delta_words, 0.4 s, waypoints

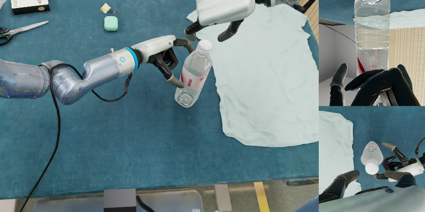R 156 464 447, 0 100 0, -99 0 -11, 48, tips -3 92 125, -14 134 145, -27 84 109, -35 82 78, -49 87 64. L 131 594 454, 93 14 -33, 34 -1 94, 92, tips 29 70 138, 40 149 145, 49 71 97, 49 79 70, 61 81 55. Camera 722, 9 86 50, 99 -11 0

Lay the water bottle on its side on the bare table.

R right 0 close 2t500500500i500500500 L right 13 near 5 tipaway 0 open 2t500501500i500500500
